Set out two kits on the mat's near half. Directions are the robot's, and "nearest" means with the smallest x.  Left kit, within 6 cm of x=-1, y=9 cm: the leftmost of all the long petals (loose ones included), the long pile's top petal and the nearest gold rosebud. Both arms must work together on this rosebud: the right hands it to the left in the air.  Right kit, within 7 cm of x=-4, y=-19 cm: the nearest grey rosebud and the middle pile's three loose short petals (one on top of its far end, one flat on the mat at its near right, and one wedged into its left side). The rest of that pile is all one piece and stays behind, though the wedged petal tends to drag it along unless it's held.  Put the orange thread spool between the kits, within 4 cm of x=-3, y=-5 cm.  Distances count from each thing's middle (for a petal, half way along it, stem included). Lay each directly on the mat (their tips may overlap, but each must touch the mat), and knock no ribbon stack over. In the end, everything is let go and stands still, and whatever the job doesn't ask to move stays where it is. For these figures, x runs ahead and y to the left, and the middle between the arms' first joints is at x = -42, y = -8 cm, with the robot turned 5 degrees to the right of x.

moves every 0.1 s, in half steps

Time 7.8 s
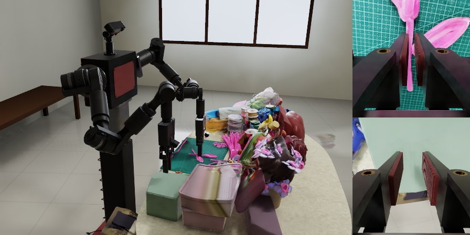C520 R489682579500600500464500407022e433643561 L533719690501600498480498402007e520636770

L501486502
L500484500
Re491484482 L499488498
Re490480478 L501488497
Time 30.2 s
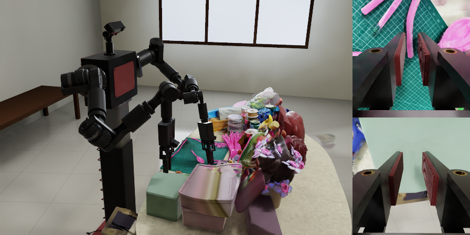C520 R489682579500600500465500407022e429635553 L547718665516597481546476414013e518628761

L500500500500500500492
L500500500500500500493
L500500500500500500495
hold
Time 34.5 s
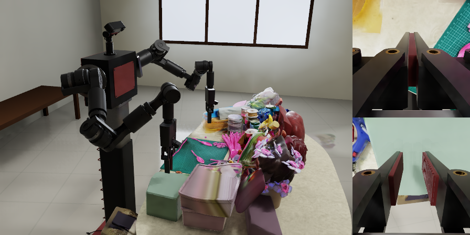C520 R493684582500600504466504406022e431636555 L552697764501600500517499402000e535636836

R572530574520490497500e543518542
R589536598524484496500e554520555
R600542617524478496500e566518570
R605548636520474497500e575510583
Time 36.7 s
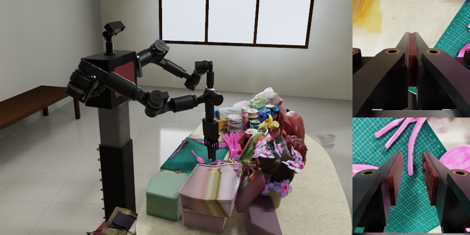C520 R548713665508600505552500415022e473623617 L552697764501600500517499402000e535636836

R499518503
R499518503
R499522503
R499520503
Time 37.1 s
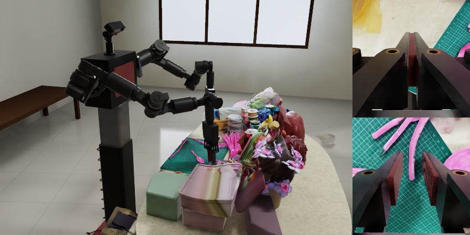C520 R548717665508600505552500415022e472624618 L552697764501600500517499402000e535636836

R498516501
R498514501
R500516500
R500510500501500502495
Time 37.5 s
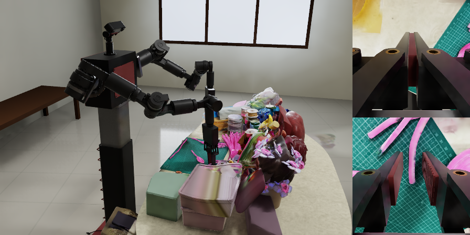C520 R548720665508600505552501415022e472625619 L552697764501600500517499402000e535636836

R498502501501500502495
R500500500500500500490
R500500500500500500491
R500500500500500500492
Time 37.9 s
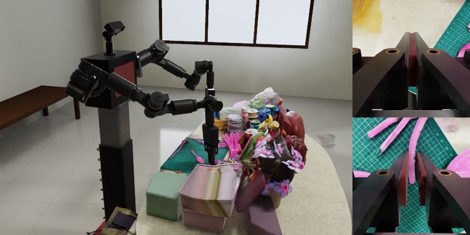C520 R548720665507600506552501415008e472625619 L552697764501600500517499402000e535636836

R500500500500500500495
R500500500500500500495
R500500500500500500495
R500500500500500500495
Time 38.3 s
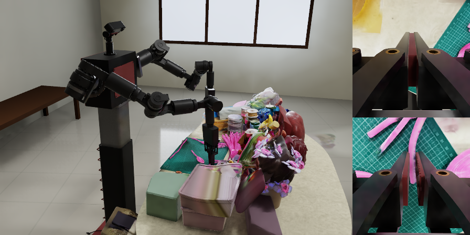C520 R548720665507600506552501415007e472625619 L552697764501600500517499402000e535636836

R498488501499500496505
R496478501499500492500
R494474502501500491500
R492476501499500492500
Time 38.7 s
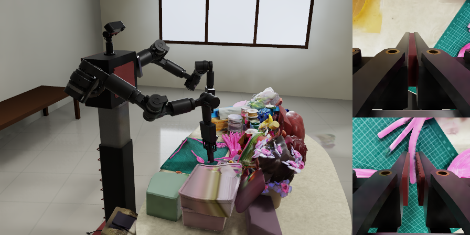C520 R547717667512599506552499415007e471627615 L552697764501600500517499402000e535636836

R492482503500498494500
R491482505500498494500
R487478505499500492500
R489482504499498492500
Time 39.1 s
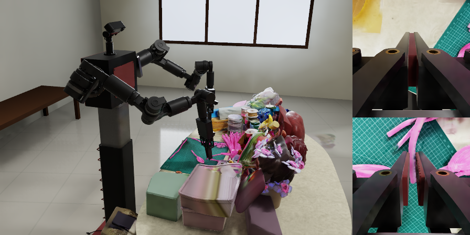C520 R545712668518598505552495415007e469629610 L552697764501600500517499402000e535636836

R491484503500498494500
R489480506500500494500
R493488505
hold
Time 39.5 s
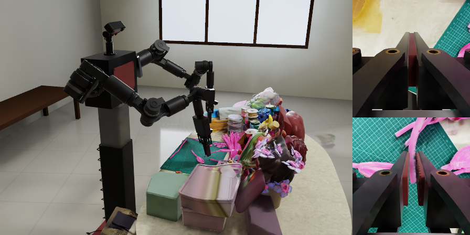C520 R543708670521598506552494415007e469630608 L552697764501600500517499402000e535636836

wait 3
R499500504e501500502
R501502519502508499500e502500512
R500502540506516500500e503498526
R495504563507518502500e506498540
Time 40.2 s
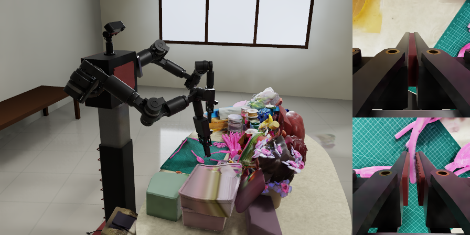C520 R543710673521598505544495410007e469630610 L552697764501600500517499402000e535636836

R493502581509522501500e507494555
R489502593511528500500e505494562
R486502603511530500500e504492571
R481500611511532502500e502488580
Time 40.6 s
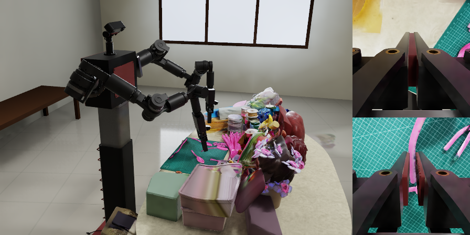C520 R540711692522597508522504402007e470629623 L552697764501600500517499402000e535636836

R475500613511532502500e498486584
R471500613509532501500e494484583
R467498610509532501500e491482582
R464496607508530499500e487482577
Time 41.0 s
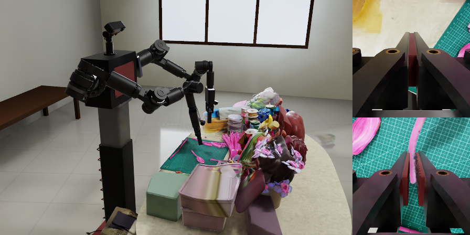C520 R535711715523597509494511401007e469626640 L552697764501600500517499402000e535636836

R463496597508528499500e485482571
R465496585508524499500e485484563
R468498571506520498500e484484555
R472498559504516499500e485486546
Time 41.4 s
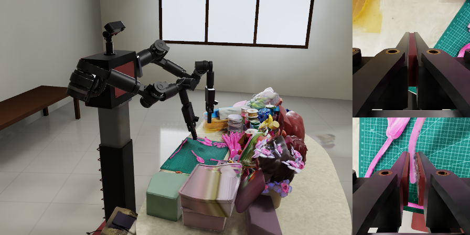C520 R528710731525596510476516404007e466622652 L552697764501600500517499402000e535636836

R480496544504512499500e487490535
R486498526502506499500e492494518
R495500508e496498508
hold
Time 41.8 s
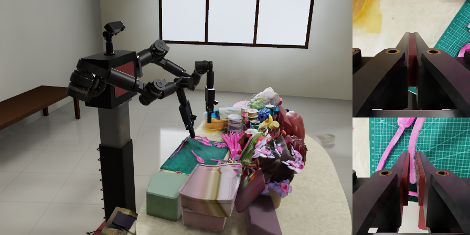C520 R526710736526596510472517406007e464621656 L552697764501600500517499402000e535636836

hold
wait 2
R499512503
R498524501
R498524501
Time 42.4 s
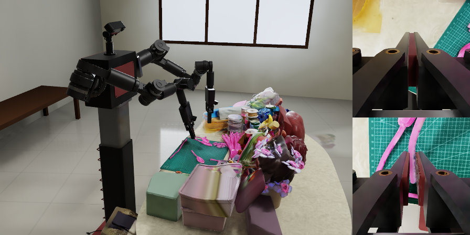C520 R526712736527596510472518406007e464622657 L552697764501600500517499402000e535636836

R498526501
R498526501
R497522499
R498516501
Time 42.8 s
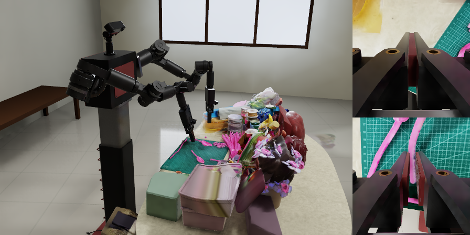C520 R526717736527596510472518406007e463623657 L552697764501600500517499402000e535636836

R498516501e502492499
R500510500500500500514e504492499
R501504497500500500513
R500500500500500500510
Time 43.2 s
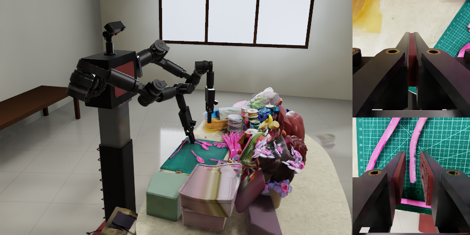C520 R526719736527596510472518406017e463623657 L552697764501600500517499402000e535636836

hold
hold
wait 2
R500488500
R500476500
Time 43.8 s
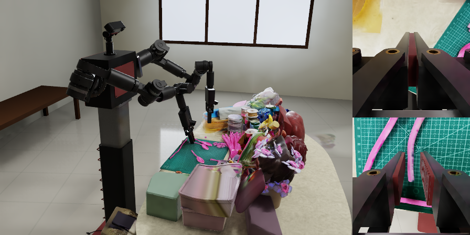C520 R525718736526596509472517405017e463622657 L552697764501600500517499402000e535636836

R500470500
R501470502
R503474501
R501474502
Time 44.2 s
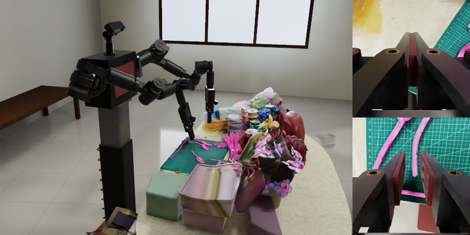C520 R525712737527596509473517405017e464620657 L552697764501600500517499402000e535636836

R500472500
R503482501e509484495
R503494501e508486497
hold
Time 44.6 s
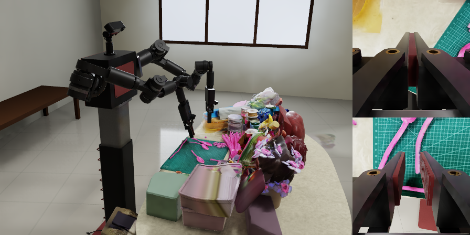C520 R525709737526596510473517405017e465618656 L552697764501600500517499402000e535636836

hold
hold
hold
R510502479501506502500e504504488
R536506419501524508500e515512460
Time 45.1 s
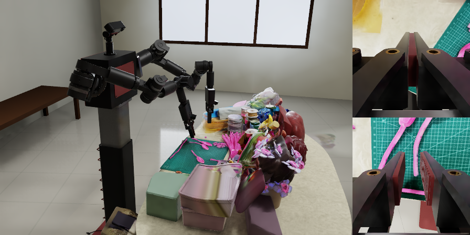C520 R527709734525596509468518407017e466619653 L552697764501600500517499402000e535636836

R568508341499546515500e525520429
R582512274499562522500e526528401
R576510230498572524500e523530381
R559506212497574520500e516526375
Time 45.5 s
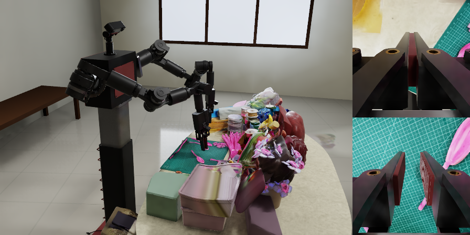C520 R541711686512599499428508431017e471624634 L552697764501600500517499402000e535636836

R536500230495568517500e508522380
R516494275497554514500e502514406
R506494357498534507500e498508441
R503498444499514503500e499502475
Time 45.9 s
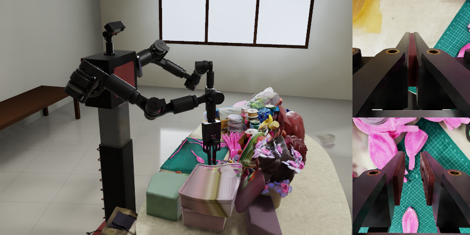C520 R546710645503600494409500459017e472627615 L552697764501600500517499402000e535636836

R498500490
hold
hold
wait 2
R503512497500500500495
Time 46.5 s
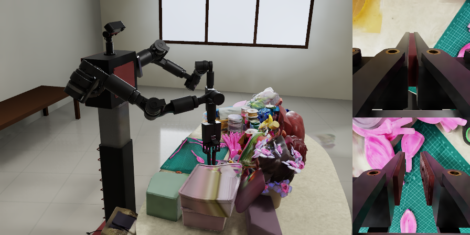C520 R545710645503600493408500460017e472627615 L552697764501600500517499402000e535636836

R507522495500500500495
R504518494500500500491
R502520495500500500493
R504526494
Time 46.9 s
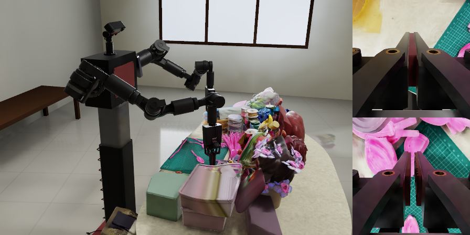C520 R547714644503600494409500460003e472627616 L552697764501600500517499402000e535636836

R504520494
R501512497
R500508500
R500508500
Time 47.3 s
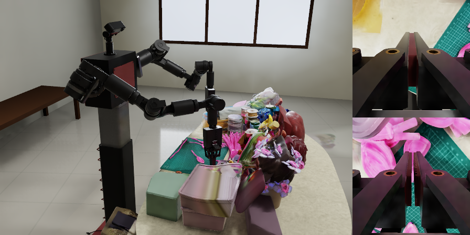C520 R547717644503600494409500460002e471627616 L552697764501600500517499402000e535636836

R500508500
R500508500
R500508500
R498508501
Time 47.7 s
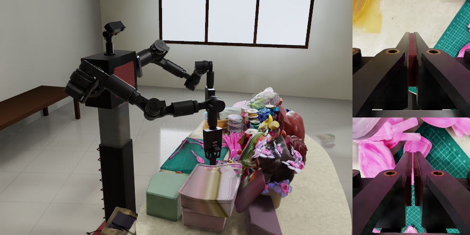C520 R547718644503600494409500460002e471628616 L552697764501600500517499402000e535636836

R497506499
R491504499
R483502500
R480502499
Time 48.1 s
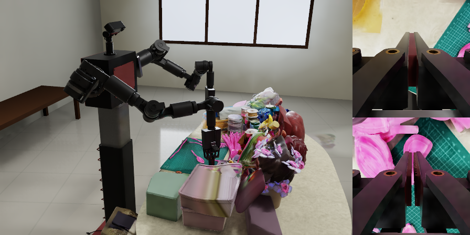C520 R545719645504600494409501459002e470630615 L552697764501600500517499402000e535636836

R478502499
R480502499
R480502499
R487492500501500502500
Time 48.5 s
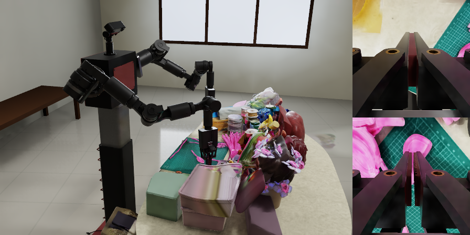C520 R541719645503600494409501459002e468633613 L552697764501600500517499402000e535636836

R496484499503500503500
R498484507505500502500
R497488514505500502500
R497494514503500501519
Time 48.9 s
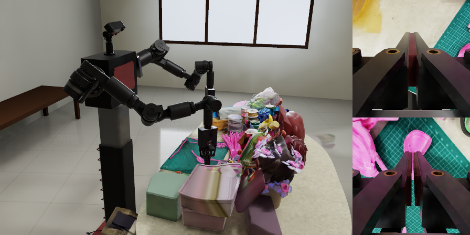C520 R540717646501600497409499459005e468633612 L552697764501600500517499402000e535636836

R499496509502500499519
R500498506502500499514
R500498506
R498498507
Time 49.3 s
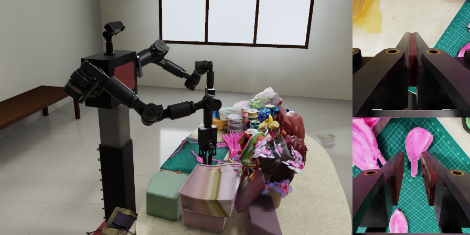C520 R540716647501600497409500459020e469632612 L552697764501600500517499402000e535636836

R498498507503500501500
R499498504
R499498504
R498500505
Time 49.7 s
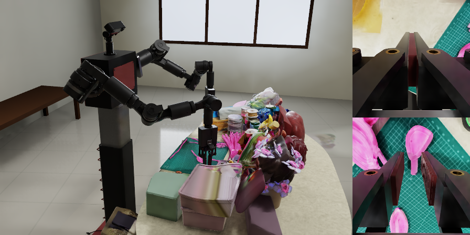C520 R540716647501600498408500460020e469632612 L552697764501600500517499402000e535636836

R499498504
R499498504
R499500504501500502500
R499500504
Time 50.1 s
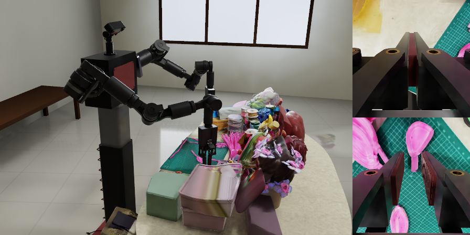C520 R540716648500600498408499460020e469632613 L552697764501600500517499402000e535636836

R499498504
R498498505502500499500
R499498504
hold
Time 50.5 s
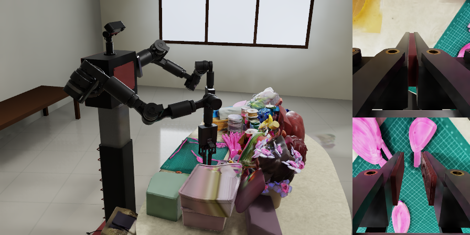C520 R540715650501600499409500459020e469632613 L552697764501600500517499402000e535636836

hold
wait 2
R498504501
R496510501
R496512499
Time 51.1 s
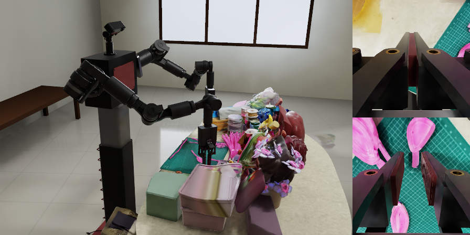C520 R539716649500600499409500460020e469632613 L552697764501600500517499402000e535636836

R496510499
R496512499
R496512501
R496512499
